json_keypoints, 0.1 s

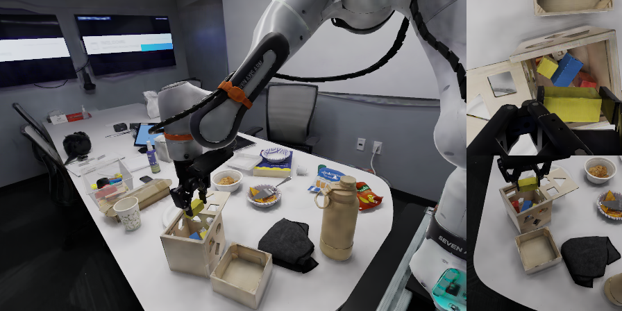R 530 270 201, 0 1 -100, -29 96 1, 59. Camera 32 516 603, 71 -57 -42, -66 -75 -10
{"arm": {"points": [530.4, 268.9, 321.1, 541.6, 231.5, 200.9, 518.8, 307.6, 201.3]}}

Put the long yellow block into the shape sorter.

{"arm": {"points": [548.6, 284.3, 294.7, 554.5, 266.6, 174.6, 543.4, 303.9, 174.8]}}
